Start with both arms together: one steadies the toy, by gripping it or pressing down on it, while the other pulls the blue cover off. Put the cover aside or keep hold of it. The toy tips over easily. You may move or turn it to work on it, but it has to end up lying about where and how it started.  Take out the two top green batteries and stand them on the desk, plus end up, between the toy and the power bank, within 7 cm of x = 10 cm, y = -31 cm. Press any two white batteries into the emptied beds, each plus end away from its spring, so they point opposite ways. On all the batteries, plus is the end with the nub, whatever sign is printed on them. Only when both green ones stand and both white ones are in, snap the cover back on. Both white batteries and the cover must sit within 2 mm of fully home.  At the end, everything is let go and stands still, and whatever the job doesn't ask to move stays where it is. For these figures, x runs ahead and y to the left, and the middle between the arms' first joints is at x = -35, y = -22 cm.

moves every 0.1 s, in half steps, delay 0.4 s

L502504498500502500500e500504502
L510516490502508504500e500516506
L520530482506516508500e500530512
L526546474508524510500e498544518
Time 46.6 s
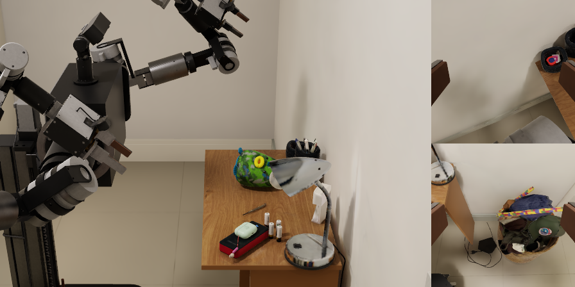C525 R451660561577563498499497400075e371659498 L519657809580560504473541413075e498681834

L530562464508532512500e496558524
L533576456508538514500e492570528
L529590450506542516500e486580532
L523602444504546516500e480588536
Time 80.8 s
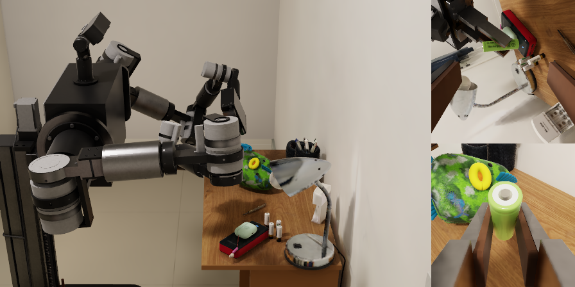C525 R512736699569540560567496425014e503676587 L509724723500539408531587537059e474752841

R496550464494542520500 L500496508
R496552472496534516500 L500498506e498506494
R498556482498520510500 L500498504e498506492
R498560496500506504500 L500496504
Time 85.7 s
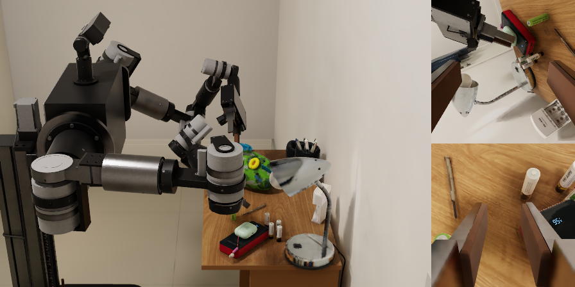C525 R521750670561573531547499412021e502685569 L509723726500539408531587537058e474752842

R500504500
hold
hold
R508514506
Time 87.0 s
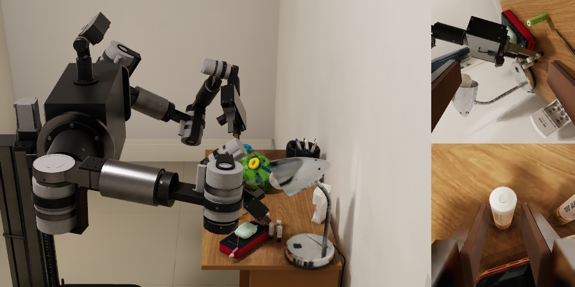C525 R534763670555575536555500417021e501690560 L509723726500539408531587537058e474752842

hold
R500500500500500500504
hold
hold
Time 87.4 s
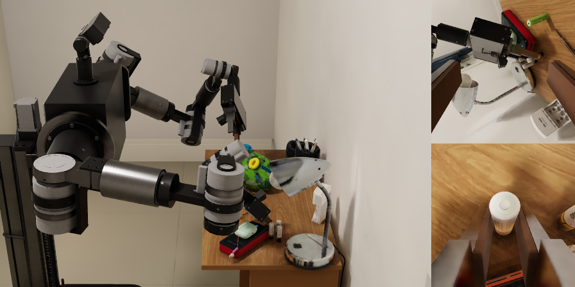C525 R535764670555575536555500417014e501691561 L509723726500539408531587537058e474752842

hold
R500482500
R500462500
R500432506502498498500
R496412510502494496500
R480418540506482486500
R463430568512470478500
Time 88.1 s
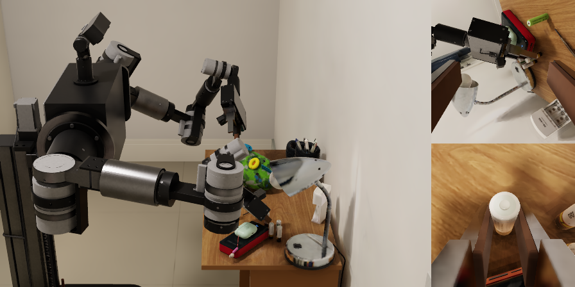C525 R535761670555576536555500417014e501690561 L509723726500539408531587537058e474752842

R455440577512464476500
R453448581512462476500
R451450581514462476500
R451450581514464476500e504492516
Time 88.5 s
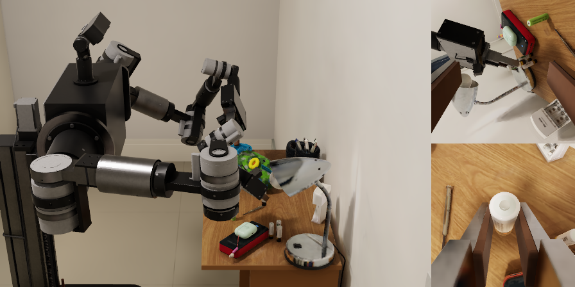C525 R531745677556570545564499423014e500682560 L509723726500539408531587537058e474752842

R451450581514464476500e504488522
R453450581514462474500
R467466578510468478500
R481480576508476484500
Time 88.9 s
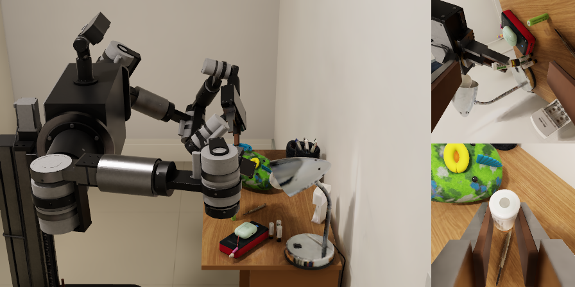C525 R520733696551553568583493444014e501682563 L509723726500539408531587537058e474752842

R495496556504488492500
R510512534
R506506516
R500500504
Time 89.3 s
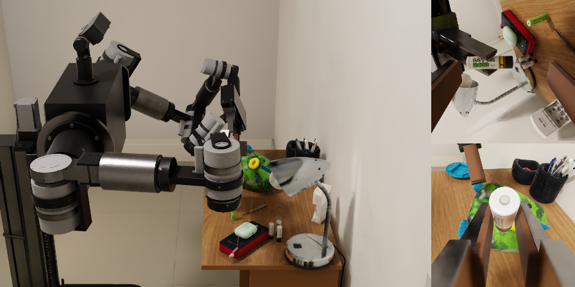C525 R512724714538538584592482466014e502681569 L509723726500539408531587537058e474752842

hold
hold
L498504490
L496508478
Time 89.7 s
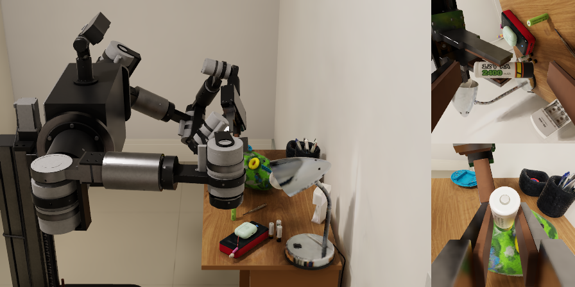C525 R512725720536537586593480469014e503683574 L509723726500539408531587537058e474752842

L496510476
L496510476
L498506486500502500484
L500502498500502500484
L500500500500500500494
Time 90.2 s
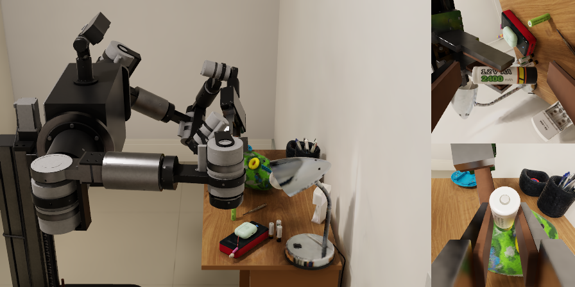C525 R512725720536537586593480469014e503683574 L509724723500540408531587537058e474753841

L500500500500500500494
L500500500500500500494
L500500500500500500504
hold
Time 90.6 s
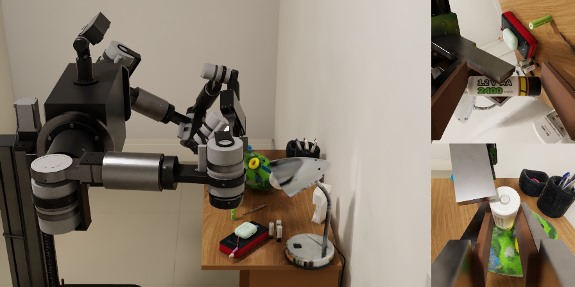C525 R512724720536537586593480469014e503683574 L509725721499540408532587537049e474754839

hold
hold
R500500500500500500514
R500500500500500500513
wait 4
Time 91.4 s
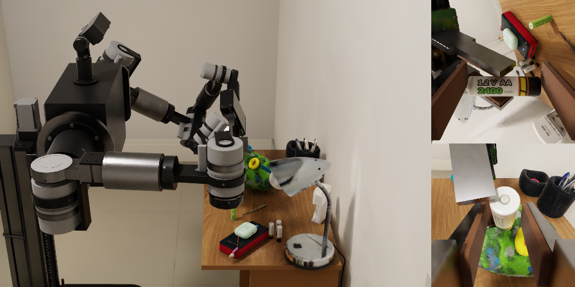C525 R512724720536537586593480469024e503683574 L509725721499540408532587537049e474754839

R494494482
R486486466
R499480454506518512500
R513476444512536526500
R524482458516546534500 L496502514
R538490472518556538500 L494506528498498500500
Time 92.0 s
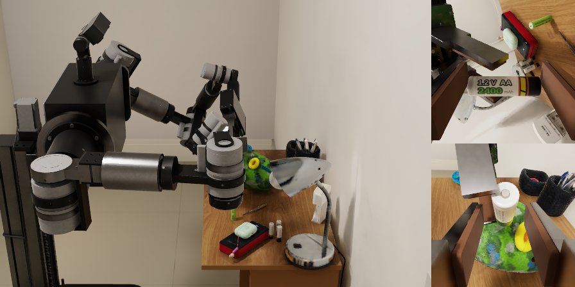C525 R511724718536537586593480469027e503683572 L509725721499540408532587537049e474754839

R534498486520556540500 L489512550498494498500
R530504496520554540500e507512574 L485516566500494496500
R526516508518554540500e503508590 L483520578498494496500
R522524518518554538500 L481522588498494496500
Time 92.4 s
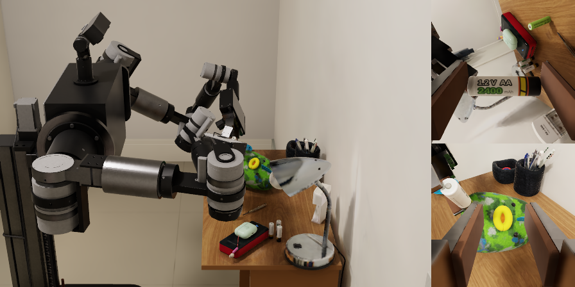C525 R517720706557540572576507436027e503689574 L508725724500539408531587537049e471755843

R516534530518554540500 L487544574498490496500
R514540536518554540500 L493566556496488494500
R512540538520556540500 L496584536496488494500
R512540538520556540500 L502592520498488496500
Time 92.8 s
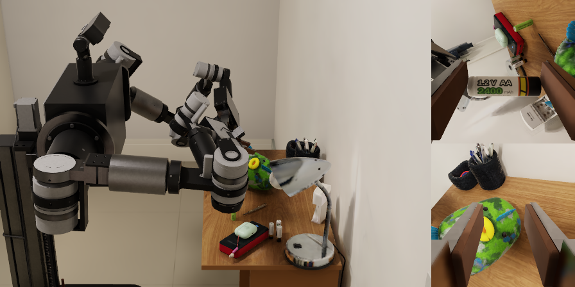C525 R524722706569550552540534415027e504693589 L505728738505538408532587537049e461759852

R516544536516552538500 L504582506498490496500
R518546536516548536500 L508570494496490496500e438540479
R518538524510526520500 L506550490498494498500e460530478
R518530512502506506500e498498506 L504532492500496500500
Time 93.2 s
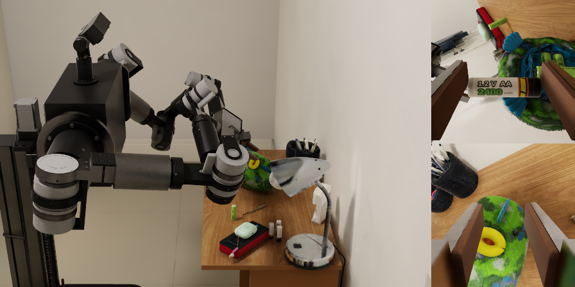C525 R528731712569566529487551415026e501701612 L504743749515535407534586538049e441768860

R510516502e502490498 L502514496
L498504498
hold
hold
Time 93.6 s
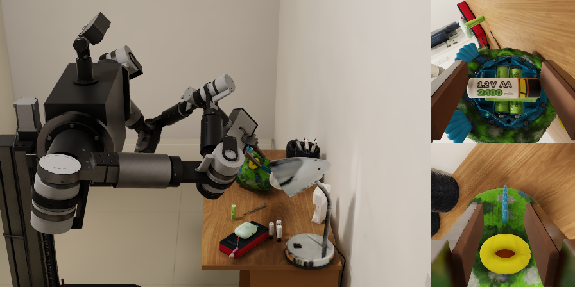C525 R532740719561577518455552428026e496705625 L506756748522533408534586538049e429775857

R510514504
R522528506
R522532504
R520530504
R512516502500500500474
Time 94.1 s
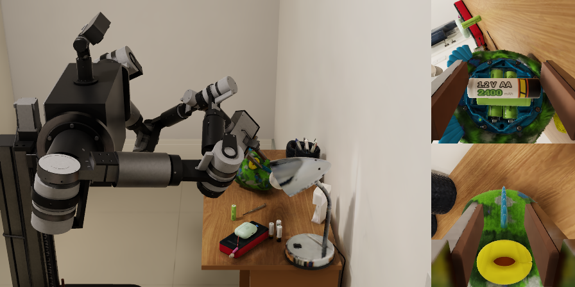C525 R534741719561577517454552428026e496705625 L506757748522533408533586539049e428775856

R502504500500500500474
hold
hold
hold
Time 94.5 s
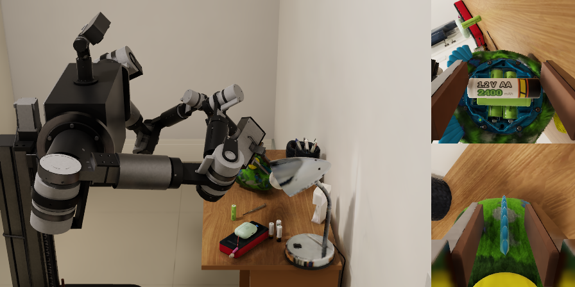C525 R538747720561577517454552428005e495707625 L506757748522533408533586539049e428775856

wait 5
L504502494
L508502486
L508502484
L506504484
L506504484500500498500
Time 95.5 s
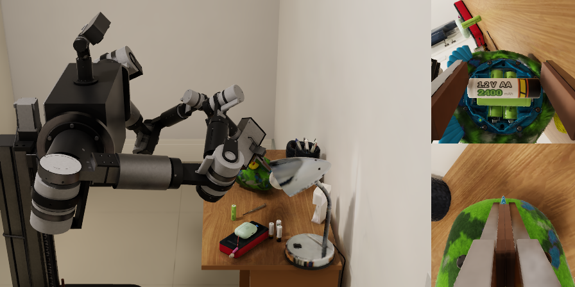C525 R538747720561577517454552428000e495707625 L506758747522533408533586539049e429775856

L508504484
L508502486
L508502488
L508500492
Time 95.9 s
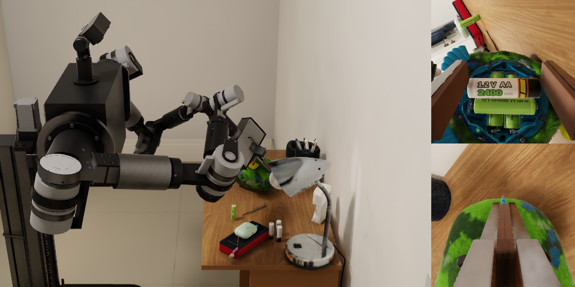C525 R538747720561577517454552428000e495707625 L507758744522533408534586539049e431776854

L506500494
L506500494
L508498494
L508498496
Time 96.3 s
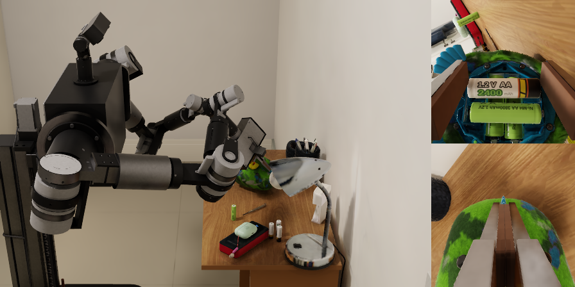C525 R538747720561577517454552428000e495707625 L509759741522533408534586539049e432777851

L500500500
L500500500
hold
hold
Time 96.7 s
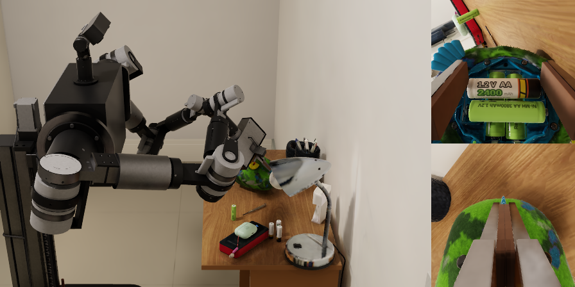C525 R538747720561577517454552428000e495707625 L511758740522533408534585539049e434777850

hold
hold
L500500500500500500514
L500500500500500500508
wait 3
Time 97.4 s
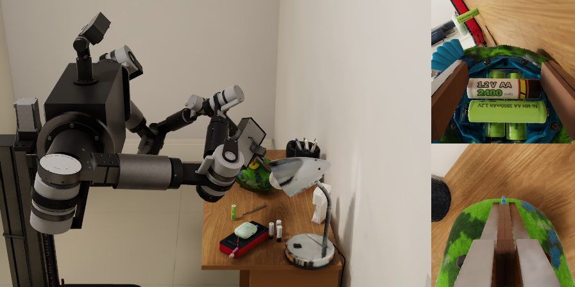C525 R538747720561577517454552428000e495707625 L511758740522533408534586539053e434777850

hold
hold
L488500514
L474498530
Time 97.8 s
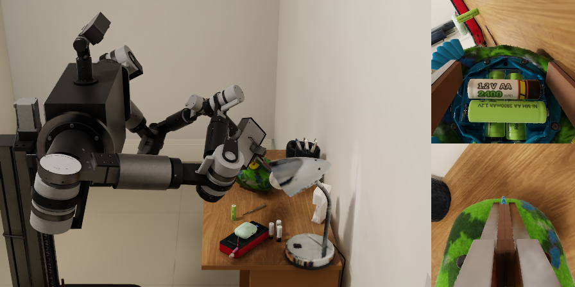C525 R538747720561577517454552428000e495707625 L511758740522533408534586539057e434777851

L478496536
L486494536
L492496520
L498500506
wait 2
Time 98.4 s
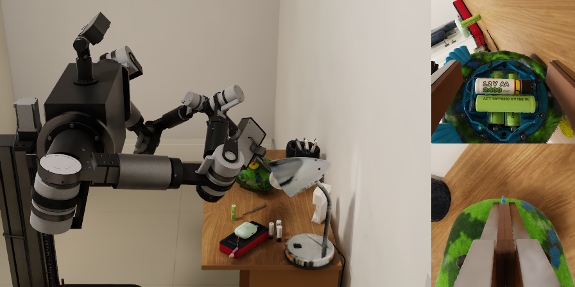C525 R538747720561577517454552428000e495707625 L507758746522533408534586539057e430776855

hold
L514500492
L526498484502500500500
L526496482
L524498484
L518498488
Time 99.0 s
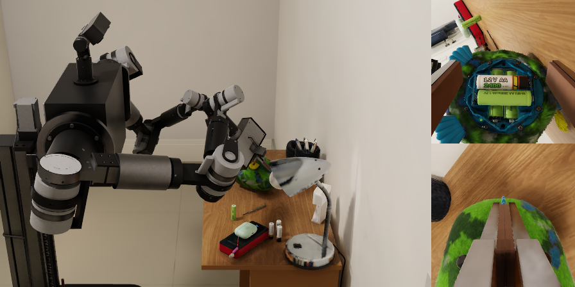C525 R538747720561577517454552428000e495707625 L507757747522533408534586539057e430775855

L514498490
L508498494500500500486
L502498498500500500486
L502500500500498500494
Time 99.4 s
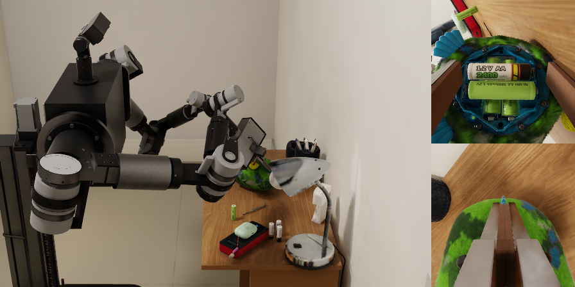C525 R538747720561577517454552428000e495707625 L512757744522533408534585540057e435775853

L502500500500498500494
L500500500500500500494
L500500500500500500504
hold
